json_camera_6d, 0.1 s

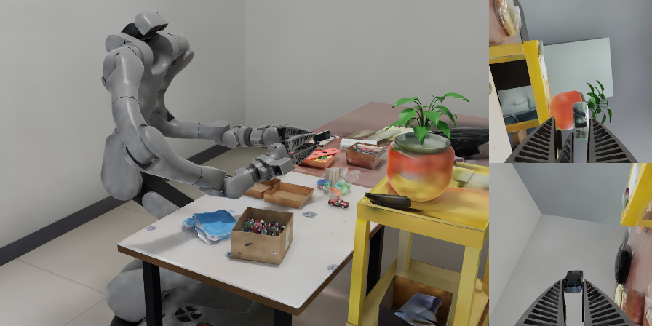R 229 -75 1936, 81 -45 37, 35 89 30, 25. L 226 -82 1997, 77 6 -63, -23 -90 -37, 45. Camera 818, 0 -94 -34
{"right": {"position": [0.229, -0.075, 1.936], "rotation": [0.463, 0.111, -0.879, 0.354, 0.886, 0.298], "gripper": 0.025}, "left": {"position": [0.226, -0.082, 1.997], "rotation": [0.590, -0.433, 0.682, -0.234, -0.900, -0.368], "gripper": 0.045}}

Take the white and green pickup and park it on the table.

{"right": {"position": [0.230, -0.074, 1.939], "rotation": [0.426, 0.181, -0.886, 0.354, 0.868, 0.348], "gripper": 0.018}, "left": {"position": [0.229, -0.087, 1.994], "rotation": [0.586, -0.369, 0.722, -0.209, -0.929, -0.306], "gripper": 0.046}}
